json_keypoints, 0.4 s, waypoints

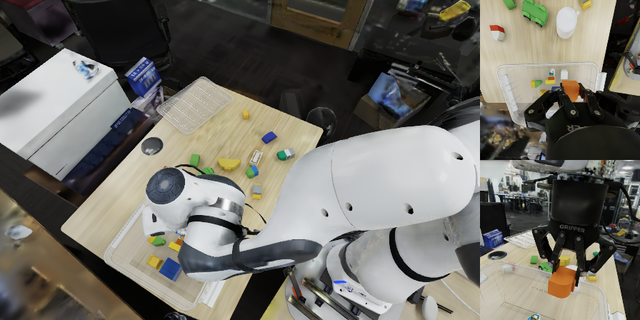R 421 236 202, 2 -2 -100, -99 -13 -2, 40. Camera 203 311 939, 31 -40 -86, -79 -61 0
{"arm": {"points": [418.5, 238.4, 321.4, 451.0, 239.7, 202.1, 391.9, 231.8, 200.9]}}

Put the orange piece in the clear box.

{"arm": {"points": [433.6, 245.7, 208.0, 443.2, 247.4, 87.9, 423.5, 243.9, 88.0]}}
